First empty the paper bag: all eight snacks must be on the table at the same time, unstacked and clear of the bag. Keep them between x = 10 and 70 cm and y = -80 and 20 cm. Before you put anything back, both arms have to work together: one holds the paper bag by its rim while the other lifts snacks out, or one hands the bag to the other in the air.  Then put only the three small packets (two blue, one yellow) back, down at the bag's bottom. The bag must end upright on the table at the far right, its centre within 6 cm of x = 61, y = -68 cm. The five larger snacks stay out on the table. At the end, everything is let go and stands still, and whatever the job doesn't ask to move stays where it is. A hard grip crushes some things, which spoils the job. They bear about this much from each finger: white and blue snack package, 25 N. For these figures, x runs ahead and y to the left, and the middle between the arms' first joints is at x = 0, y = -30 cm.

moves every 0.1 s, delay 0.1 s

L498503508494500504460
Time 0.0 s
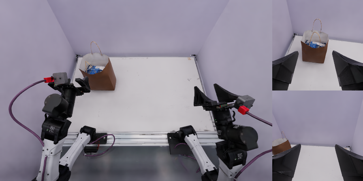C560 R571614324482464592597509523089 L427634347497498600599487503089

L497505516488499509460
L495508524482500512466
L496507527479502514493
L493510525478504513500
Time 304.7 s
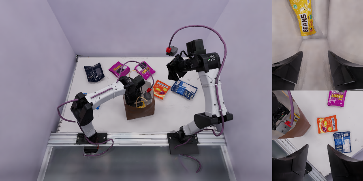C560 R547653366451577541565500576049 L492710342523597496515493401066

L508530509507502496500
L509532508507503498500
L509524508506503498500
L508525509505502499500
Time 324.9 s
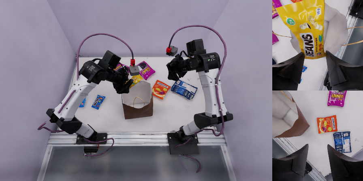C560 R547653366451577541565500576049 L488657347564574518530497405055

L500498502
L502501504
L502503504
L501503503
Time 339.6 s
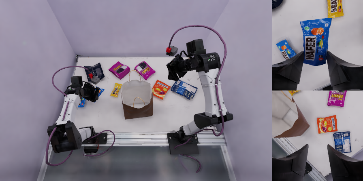C560 R547653366451577541565500576049 L427708362530580551587500450057

L528427483498520496500
L531430481498521496500
L534433481498522495500
L537436480499523495500
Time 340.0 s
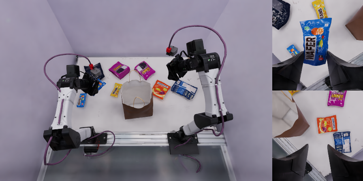C560 R547653366451577541565500576049 L434685362538578549578501437057

L542438479500524495500
L546439479502525494500
L552444478503527494500
L555448478504528493500
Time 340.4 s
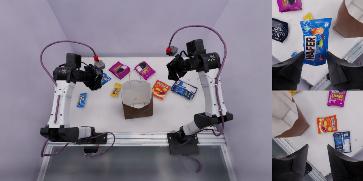C560 R547653366451577541565500576049 L446665361550575543563502422057

L554462477503526494500
L551473477501523495500
L547482478500521497500
L545489480498519498500
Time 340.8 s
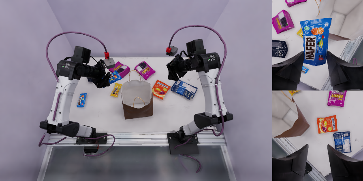C560 R547653366451577541565500576049 L462655357562572532542504409057

L545496481498517499500
L541501482496515499500
L529500486497510499500
L523500491499507499500
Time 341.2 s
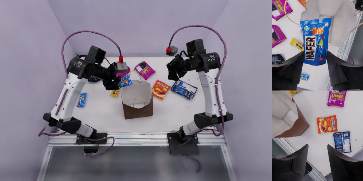C560 R547653366451577541565500576049 L477655351566573516523501403057

L519498494500505499500
L520497493501506499500
L518499496500505499500
L515499499500504499500
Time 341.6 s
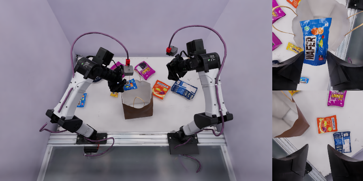C560 R547653366451577541565500576049 L483658348566574509516498401057

L512496500501503498500
L511495499502503498500
L511493498502503498500
L510494498502503498500
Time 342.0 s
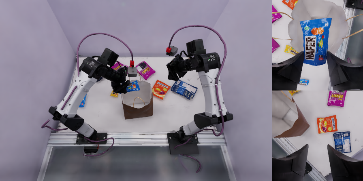C560 R547653366451577541565500576049 L487659347566575506513496401057

L510495499501502498500
L507493500
L505492501502501498500
L503492501502500498500
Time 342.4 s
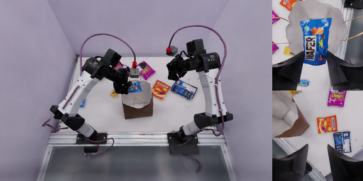C560 R547653366451577541565500576049 L489660347566575504510496401057

L502491501503500498500
L502491501503500498500
L502491501503501498500
L501491501502500498500
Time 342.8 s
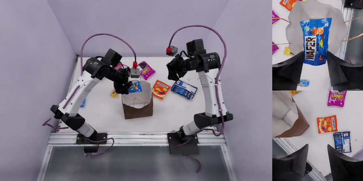C560 R547653366451577541565500576049 L489660347566575504510496401057

L501494500
L500498500
hold
hold
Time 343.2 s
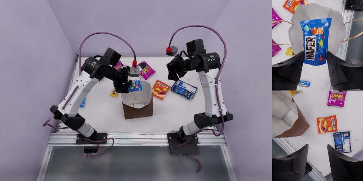C560 R547653366451577541565500576049 L490658347567574506510498401057

L502515499499501507500
L504528500498501515500
L505541500498501521500
L503550501497500526500
L497553503499498526500
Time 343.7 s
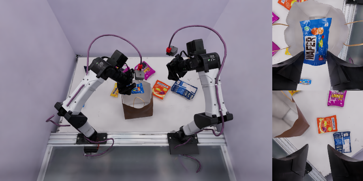C560 R547653366451577541565500576049 L493665347559581503507498400057

L492554502500497526500
L490549501500497522500
L490548504502497518500
L491548505503496514500
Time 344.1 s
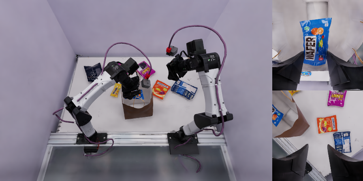C560 R547653366451577541565500576049 L493679346540592501507498400057

L491547505504496512500
L491546504506497509500
L492543505507498506500
L492539505508498504500
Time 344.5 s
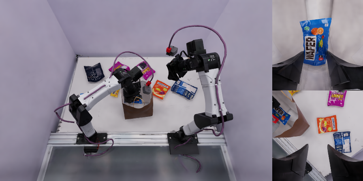C560 R547653366451577541565500576049 L491695346527596502509499400057

L494536506509499503500
L497535506509500501500
L497532505509500501500
L497532505507500502500
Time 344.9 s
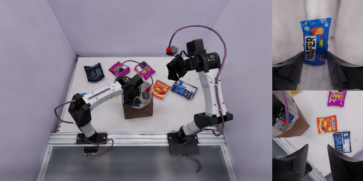C560 R547653366451577541565500576049 L490709347521598505509503400057

L498529506506501502500
L500530505505501502500
L499535504504501504500
L497541502502502506500
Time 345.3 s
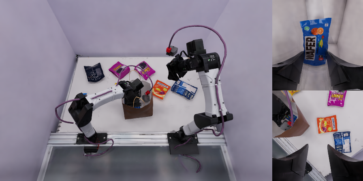C560 R547653366451577541565500576049 L490717348521597510509508401057

L496544502501502507500
L495532501501502506500
L494519501502502504500
L494508500502502503514
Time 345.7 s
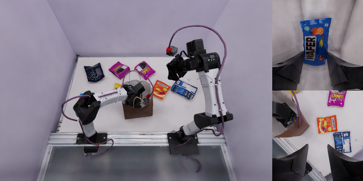C560 R547653366451577541565500576049 L491727348517598510508508401057

L493505499501501502513
L491505498501501503511
L490505497500501504500
L491504497500501504500
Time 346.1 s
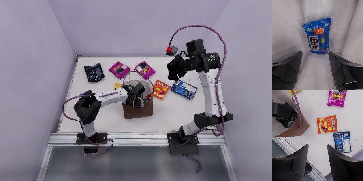C560 R547653366451577541565500576049 L491728349518598511508510401070

L494502498
L495485497500501500495
L495469496499500498495
L495454496499498495490
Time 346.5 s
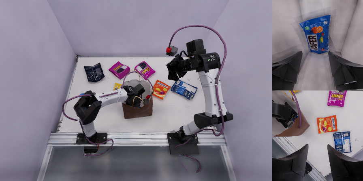C560 R547653366451577541565500576049 L490729348515598511507510401067

L498440498500497493490
L503429500499497490490
L504426498496497490490
L503426495493498491490
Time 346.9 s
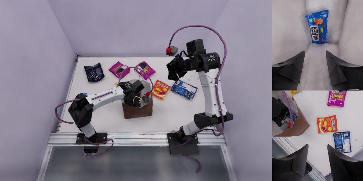C560 R547653366451577541565500576049 L490714348520597513507512401055

L501426493490498493490
L500426491489499491491
L501428489489500489494
L497437488488501486500
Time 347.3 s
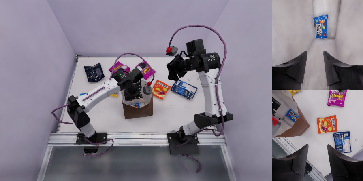C560 R547653366451577541565500576049 L493690350531594512509510401042

L494443488489502483500
L493449488490503480500
L494449489493503476500
L496447489496504473500
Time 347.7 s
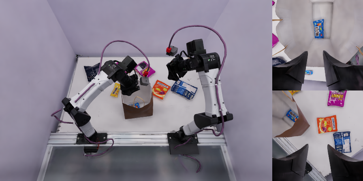C560 R547653366451577541565500576049 L491674349544590507511502401041

L497441489499504470500
L487447495501497476540
L476457500501490483540
L474470503500488489534
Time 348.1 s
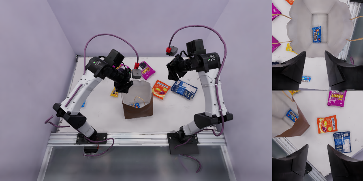C560 R547653366451577541565500576049 L487662349561579508514499401064

L469476505499485493506
L466478506498483494500
L469480505498484494500
L465483504499482494500
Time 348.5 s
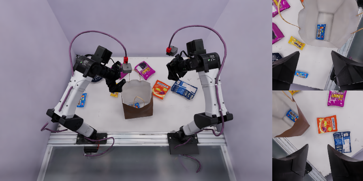C560 R547653366451577541565500576049 L477658353561577518528500404084

L462486502499481494500
L463489501499482495500
L461498500498482496500
L463507499497483497500
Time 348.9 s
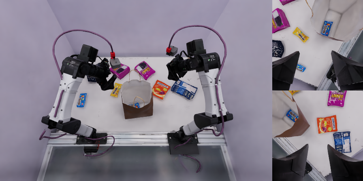C560 R547653366451577541565500576049 L464654355558576530545501411084

L460513500496483497500
L473506501498487497500
L474506503501489496500
L475510502502490496500
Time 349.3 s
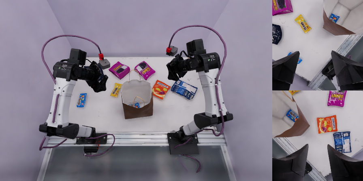C560 R547653366451577541565500576049 L452659354551578536560497420084

L467517501501488497500
L474509503503491497500
L477507505504493497500
L476510506504493497500
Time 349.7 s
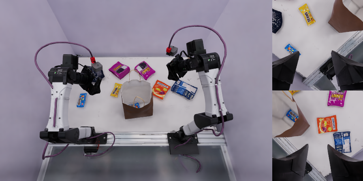C560 R547653366451577541565500576049 L441665353545580540571496429084

L469516505503490496500
L475511505503492497500
L477510505504493497500
L477512506505493497500
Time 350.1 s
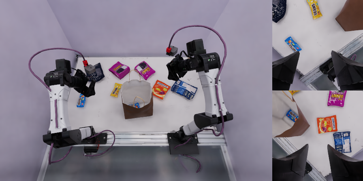C560 R547653366451577541565500576049 L431672352539581544579495438084

L470518505504490497500
L475512505504492497500
L477512507505493498500
L476514508506492498500
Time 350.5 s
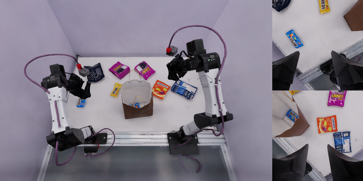C560 R547653366451577541565500576049 L422678351534582546585495448084

L470521506505489498500
L476515507505491498500
L477515509506491499500
L477518510506489500500
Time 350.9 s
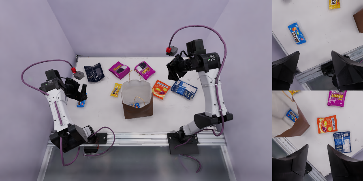C560 R547653366451577541565500576049 L413686351528582549590494458084

L471525508505486500500
L476517508505488500500
L475518509505486501500
L475521509504484501500
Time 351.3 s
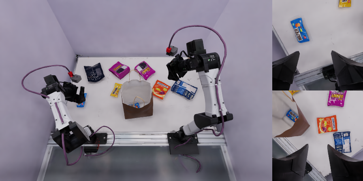C560 R547653366451577541565500576049 L407694351523582552594495467084

L473526507503482501500
L477519507503484501500
L478513508504486501500
L480510509505487501500
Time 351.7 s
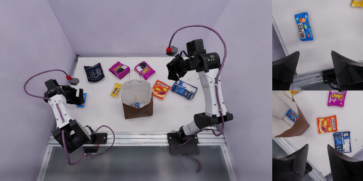C560 R547653366451577541565500576049 L402703350515583553598496479084

L481511507504487501500
L484511506504488500500
L486507507504490500500
L486505507504491500500
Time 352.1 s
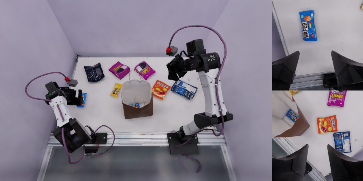C560 R547653366451577541565500576049 L398708350510583555599497487084

L487503506503492500500
L488504505503492500500
L489506505502492499500
L490506504502492499500
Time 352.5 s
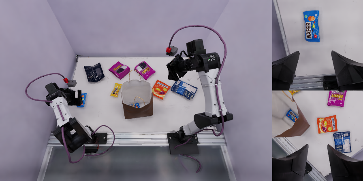C560 R547653366451577541565500576049 L396710351506583556600498491084

L491503504502493499500
L493501505502494499500
L494500504502496499500
L495499504502496498500
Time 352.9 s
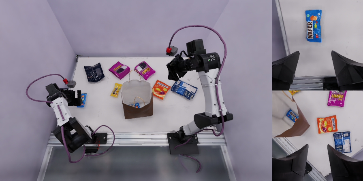C560 R547653366451577541565500576049 L395711351504583556600499494084

L496500504502496498500
L497500503502497498500
L498500503
L500500502
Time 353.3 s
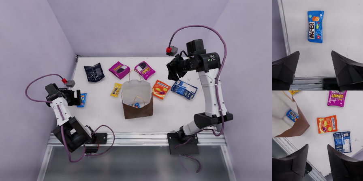C560 R547653366451577541565500576049 L394711351502582557600499498084

hold
L502499501
L503499501
L502499501
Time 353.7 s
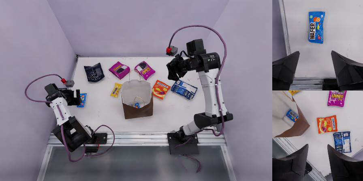C560 R547653366451577541565500576049 L393711352502582557600498499084

hold
hold
hold
hold
